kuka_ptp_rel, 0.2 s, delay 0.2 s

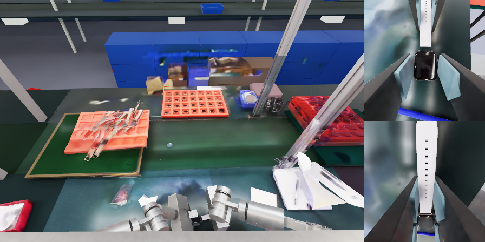R joints 120 -100 12 53 29 -71 -32, 296 -137 18, 1 0 -100, -99 -16 -1, 17. L joints -90 -111 148 -53 -4 39 25, 282 -54 26, 10 -56 -82, -98 -18 0, 34. Torso joints 148. Base. Camera 73 2 876, 69 0 -73, 0 -100 0

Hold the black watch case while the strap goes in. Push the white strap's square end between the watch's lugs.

R: PTP_REL {A1 0.12, A2 -0.50, A3 -0.11, A4 -0.60, A5 0.20, A6 0.06, A7 -0.03}
R: GRIP(11.0)
L: PTP_REL {A1 -0.03, A2 -0.01, A3 0.01, A4 0.03, A5 -0.07, A6 0.02, A7 0.03}
L: GRIP(28.7)
